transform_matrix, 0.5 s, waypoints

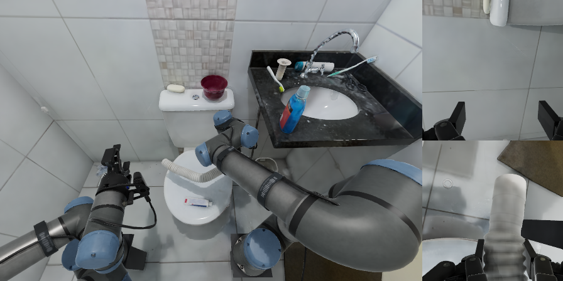R 337 -268 550, -24 -32 -91, -93 -19 31, 41. L 255 178 800, 96 20 -20, -19 -8 -98, 78. Camera -76 -115 1300, 62 -2 -78, -1 -100 2
right matrix: 0.278 -0.930 -0.242 0.337 -0.926 -0.193 -0.324 -0.268 0.254 0.314 -0.915 0.550; gripper: 0.041
left matrix: 0.210 -0.188 0.959 0.255 -0.977 -0.078 0.199 0.178 0.037 -0.979 -0.200 0.800; gripper: 0.078

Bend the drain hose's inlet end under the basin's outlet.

right matrix: 0.654 -0.678 -0.337 0.380 -0.756 -0.598 -0.265 -0.264 -0.022 0.428 -0.903 0.629; gripper: 0.002
left matrix: -0.205 -0.172 0.964 0.197 -0.978 0.010 -0.206 0.029 0.026 -0.985 -0.170 0.773; gripper: 0.077
